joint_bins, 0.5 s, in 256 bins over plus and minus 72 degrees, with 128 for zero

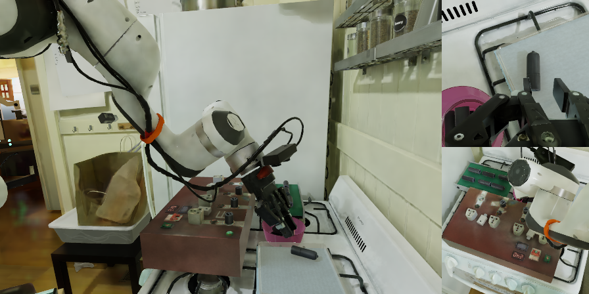R joints -21 15 23 -120 -59 141 -81, 641 -61 100, 33 -46 -83, -81 -59 0, 30. Camera 278 -530 420, 38 90 -20, 92 -39 -4

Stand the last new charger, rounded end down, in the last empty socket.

130 139 123 133 119 130 136 88
